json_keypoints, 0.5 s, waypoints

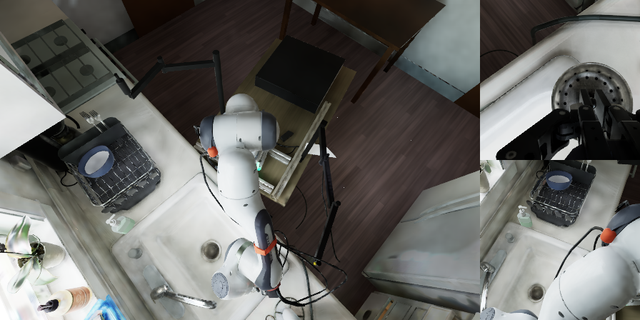R 408 383 96, -34 45 -83, 79 61 1, 11. Camera 429 238 1131, -33 -21 -92, -54 84 0
{"arm": {"points": [448.5, 329.0, 195.5, 395.5, 373.1, 96.0, 420.4, 392.2, 96.2]}}

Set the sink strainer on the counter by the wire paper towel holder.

{"arm": {"points": [438.2, 403.7, 173.2, 389.6, 454.2, 75.3, 406.1, 466.0, 75.3]}}
